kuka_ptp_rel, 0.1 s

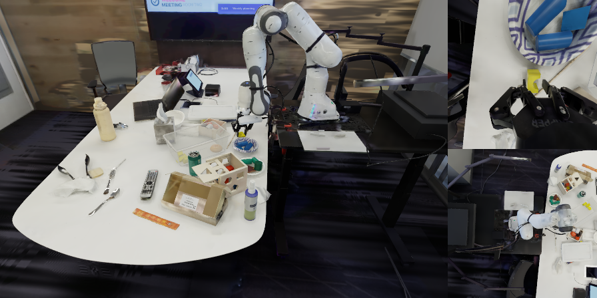R joints 11 48 -5 -145 18 196 60, 385 -23 28, 5 -12 -99, 94 34 0, 47. Camera 416 1377 838, 5 -83 -55, -100 -5 0

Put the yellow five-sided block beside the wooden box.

PTP_REL {A1 3.26, A2 -4.86, A3 -2.74, A4 -1.34, A5 0.55, A6 -3.55, A7 -0.52}
GRIP(47.3)
